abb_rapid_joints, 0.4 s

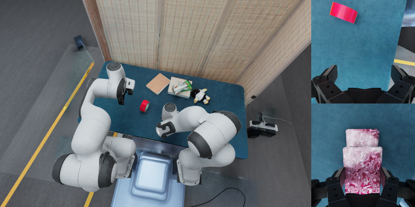R joints 17 -7 22 -170 8 164 64, 258 -58 63, 1 -1 -100, -98 -21 -1, 54. L joints -1 -41 1 -153 1 112 45, 334 253 314, 1 1 -100, -100 0 -1, 85. Camera -169 12 1244, 46 2 -89, 9 -100 2
T_ROB_R: MoveAbsJ [16.9,-6.9,22.1,-170.2,8.2,163.7,64.1], vmax, fine, tool0;
T_ROB_R: g_MoveTo 53.7;
T_ROB_L: MoveAbsJ [-0.9,-41.1,0.8,-152.7,0.9,112.5,44.7], vmax, fine, tool0;
T_ROB_L: g_MoveTo 85.0;

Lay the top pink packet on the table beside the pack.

T_ROB_R: MoveAbsJ [18.0,-7.6,23.6,-169.3,9.2,162.1,65.9], vmax, fine, tool0;
T_ROB_R: g_MoveTo 35.5;
